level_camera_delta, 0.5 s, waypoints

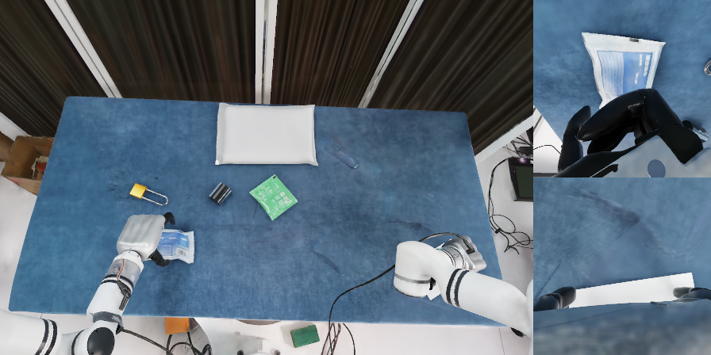R 444 863 156, -24 93 28, 93 14 34, 97, tips -23 72 138, -29 156 142, -33 83 89, -45 83 72, -61 80 64. L -210 839 178, 41 91 -3, 3 1 100, 84, tips 4 78 137, 15 149 145, 23 84 90, 37 81 75, 53 79 68. Camera 885, 3 92 38, 100 -3 0

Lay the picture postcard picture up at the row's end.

R501502501500500500506t500500500i500500500 L500500500500500500507t500501500
